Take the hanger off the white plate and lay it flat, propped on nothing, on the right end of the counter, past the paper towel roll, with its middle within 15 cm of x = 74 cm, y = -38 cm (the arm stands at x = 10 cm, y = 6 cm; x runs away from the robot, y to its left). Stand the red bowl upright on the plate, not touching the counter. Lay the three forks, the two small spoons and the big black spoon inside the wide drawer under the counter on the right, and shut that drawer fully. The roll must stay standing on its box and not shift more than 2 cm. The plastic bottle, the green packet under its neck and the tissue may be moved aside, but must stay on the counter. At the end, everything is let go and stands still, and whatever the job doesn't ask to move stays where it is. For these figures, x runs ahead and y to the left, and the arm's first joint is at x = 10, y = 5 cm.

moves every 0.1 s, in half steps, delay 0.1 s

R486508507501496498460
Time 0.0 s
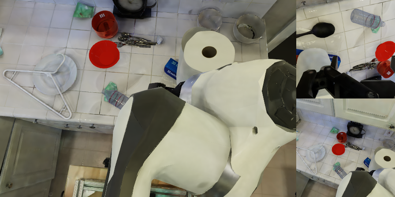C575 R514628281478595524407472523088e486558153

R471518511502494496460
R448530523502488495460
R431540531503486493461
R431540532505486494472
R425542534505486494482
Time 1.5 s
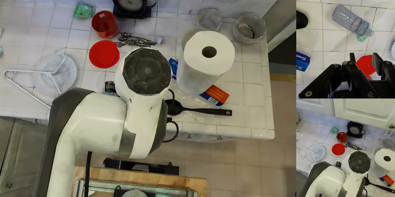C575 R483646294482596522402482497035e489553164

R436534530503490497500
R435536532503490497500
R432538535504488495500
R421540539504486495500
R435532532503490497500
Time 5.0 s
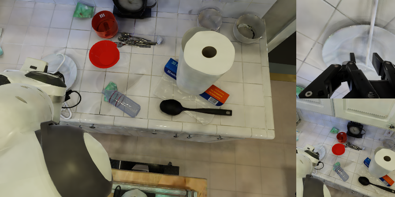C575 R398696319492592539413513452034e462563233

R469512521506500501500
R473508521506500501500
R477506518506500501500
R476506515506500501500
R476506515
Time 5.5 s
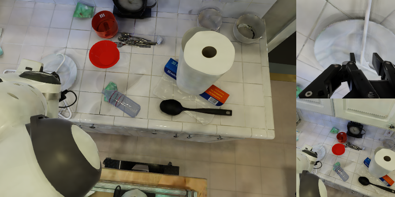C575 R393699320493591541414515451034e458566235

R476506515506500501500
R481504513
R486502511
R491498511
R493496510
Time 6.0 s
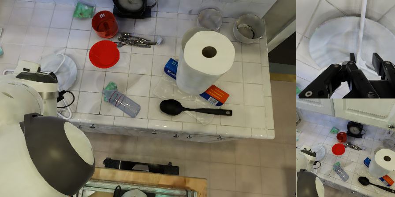C575 R391700321493591542414516451034e456568235

R495494511
R494494508
R495496506
R496498505
hold
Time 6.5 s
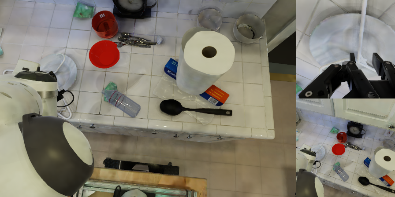C575 R391699322493590543414516451034e456568235

hold
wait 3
R499514506
R497530512
R497530512
R495534515498498499500
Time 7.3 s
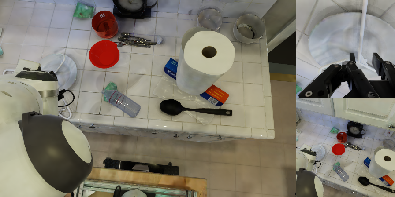C575 R391701323492590543414516451034e455569236

R494532517
R494530517
R495524515
R498522514
R497518512
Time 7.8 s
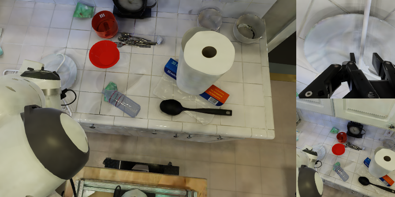C575 R390707325492590542414516451034e452573240

R497518512
R497518512
R498516510
R497510507
R498506505
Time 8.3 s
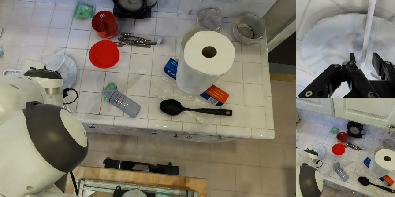C575 R390710327492590542415516451034e451576242

R497502503
hold
hold
hold
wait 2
R502500501500500500466
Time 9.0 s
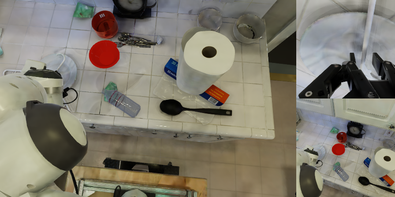C575 R389711327492590542415516451034e450576242

R500500500500500500465
R500500500500500500469
R500500500500500500479
R500500500500500500490
R500500500500500500493
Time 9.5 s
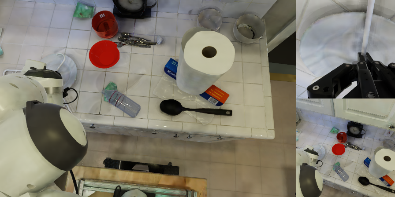C575 R389711327492590542415516451007e451576242

R500500500500500500493
R500500500500500500493
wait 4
R500474500
R500448500
R516408503498502504493
R534376502496504505493
R566382503494504504493
R592400500495502502493
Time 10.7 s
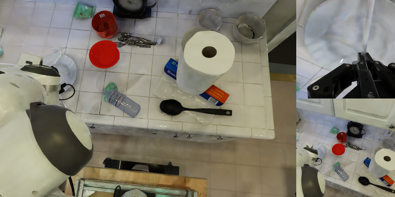C575 R389700331489589544413513452007e455572240

R606424493492500503493
R584454483493498501493
R578458482492498503493
R574456483493496506493
R580450488492496507493
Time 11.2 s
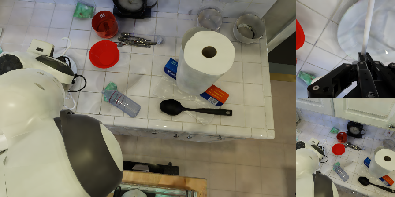C575 R403689334488590542412509454007e467564236

R568456489495496506493
R573452489496496505493
R575450485496496505493
R581446486496496505493
R566454484
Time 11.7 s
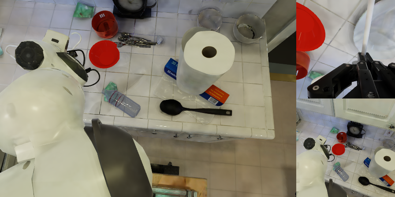C575 R416682337483590540411504455007e476560233

R583446480497496503493
R598436478496496505493
R603434476497496503493
R602438473496496498493
R568460467495496496493
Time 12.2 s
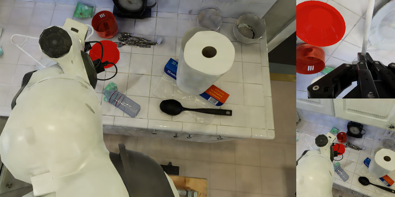C575 R433670340478589540410498456007e482556225

R534478463495494496493
R512494464495494496493
R504500467495494496493
R506502472495496496493
R507500475495496496493
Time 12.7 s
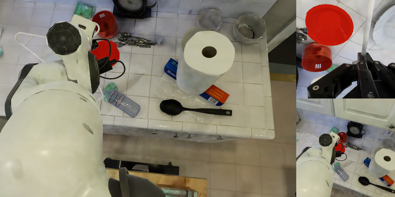C575 R437668338479589539411498455007e483553220

R507496479
R507496485
R503496493
hold
hold
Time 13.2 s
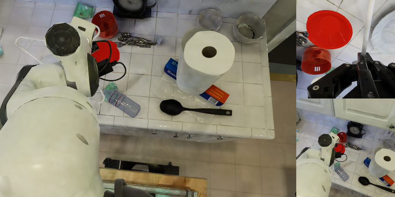C575 R438667335480590538411499454007e482552218

hold
hold
hold
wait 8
R498500504
R498498504
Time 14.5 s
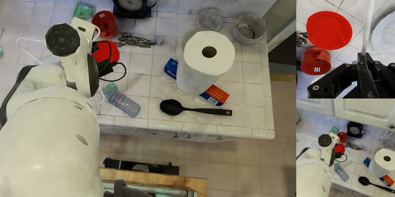C575 R437668335480590537411499454007e482552218

R498498504
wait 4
R522486499
R543470497501500503493
R579444494499502502493
R608420485499502502493
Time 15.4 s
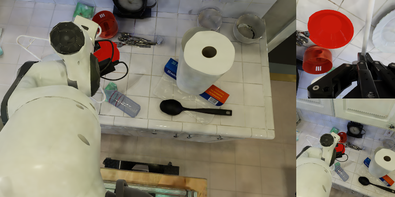C575 R442666337478590538411497455007e482552215

R623402474
R629392466498500499493
R628388459499502497493
R625390455
R625396455500502500493
